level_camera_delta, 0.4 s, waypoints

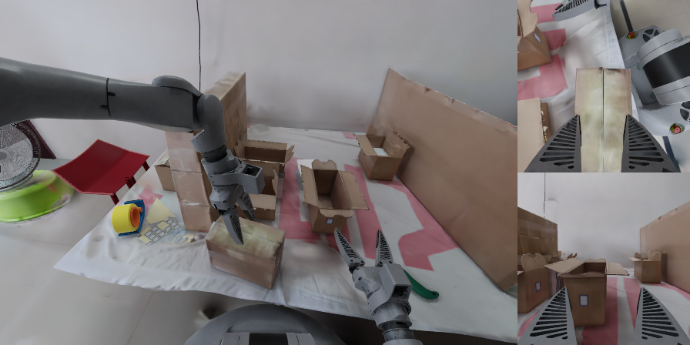R 307 536 389, 4 0 100, 100 0 -4, 119. L -34 489 369, 24 97 -9, -35 0 -94, 76. Base. Camera 669, 0 62 79, 100 -1 0

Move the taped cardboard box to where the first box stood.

R500500500500500500501 L499501500500500500544 B500500500
